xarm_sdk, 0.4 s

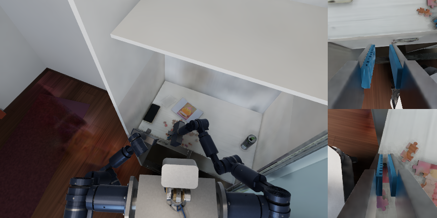R 455 41 17, 6 47 -88, 99 -14 -1, 7. L 445 170 68, 42 -20 -88, -43 -90 0, 17. Camera -83 37 1326, 51 3 -86, 5 -100 -1
right.set_servo_cartesian([455.2, 40.5, 16.6, -179.4, -28.5, 81.5])
right.set_gripper_position(61)
left.set_servo_cartesian([444.5, 170.2, 68.2, 179.8, -27.8, -25.1])
left.set_gripper_position(160)

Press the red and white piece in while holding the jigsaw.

right.set_servo_cartesian([460.0, 41.3, 23.3, -180.3, -29.0, 81.7])
right.set_gripper_position(0)
left.set_servo_cartesian([458.9, 147.2, 63.3, 179.8, -27.8, -30.7])
left.set_gripper_position(144)
